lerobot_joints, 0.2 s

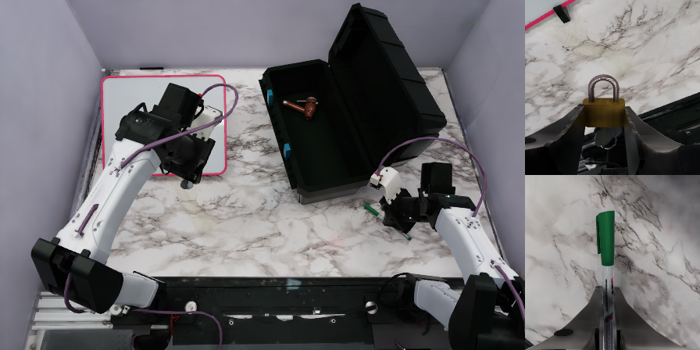R joints -8 62 32 -37 -27 -50, 211 -276 53, 38 41 -83, 74 -67 1, 9. L joints -22 80 85 -72 2 4, 256 204 219, 35 -17 -92, -44 -90 0, 35. Camera -157 43 956, 48 0 -88, 0 -100 0
{"right_j1.pos": -7.8, "right_j2.pos": 62.2, "right_j3.pos": 32.0, "right_j4.pos": -37.4, "right_j5.pos": -27.1, "right_j6.pos": -49.7, "right_grip.pos": 9, "left_j1.pos": -22.2, "left_j2.pos": 79.9, "left_j3.pos": 84.5, "left_j4.pos": -71.6, "left_j5.pos": 2.5, "left_j6.pos": 4.2, "left_grip.pos": 37}

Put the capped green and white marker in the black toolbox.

{"right_j1.pos": 0.2, "right_j2.pos": 56.3, "right_j3.pos": 43.4, "right_j4.pos": -50.5, "right_j5.pos": -21.4, "right_j6.pos": -36.5, "right_grip.pos": 0, "left_j1.pos": -22.2, "left_j2.pos": 79.9, "left_j3.pos": 84.5, "left_j4.pos": -71.6, "left_j5.pos": 2.5, "left_j6.pos": 4.2, "left_grip.pos": 0}
